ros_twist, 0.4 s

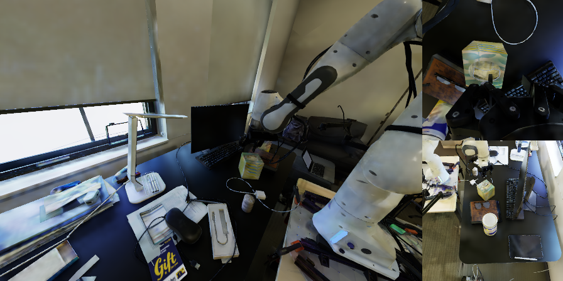R 435 -131 195, 10 -12 -99, 75 67 0, 62. Camera 237 543 576, 51 -73 -45, -79 -61 8

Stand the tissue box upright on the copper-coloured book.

twist: {linear: {x: 0.004, y: -0.009, z: -0.029}, angular: {x: 0.00, y: -0.02, z: -0.10}}
gripper: {position: 0.062}
